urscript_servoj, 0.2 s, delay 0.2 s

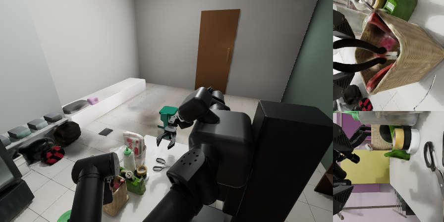R joints -26 -86 67 -109 124 32 -48, 286 -160 187, 0 99 -17, -100 0 -1, 68. L joints -67 66 -59 -123 -92 -60 -8, 469 149 187, 44 -53 -73, 78 63 1, 65. Camera -25 560 836, 33 -83 -45, -93 -37 0
servoj([-0.4558, -1.5029, 1.1625, -1.9057, 2.1705, 0.5544, -0.8425]) # right
rq_move(94) # right
servoj([-1.1757, 1.1521, -1.0282, -2.1388, -1.6074, -1.0441, -0.1392]) # left
rq_move(101) # left

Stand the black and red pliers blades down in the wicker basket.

rq_move(93) # right
servoj([-1.1330, 1.1623, -1.0512, -2.1451, -1.6589, -0.9991, -0.1215]) # left
rq_move(175) # left
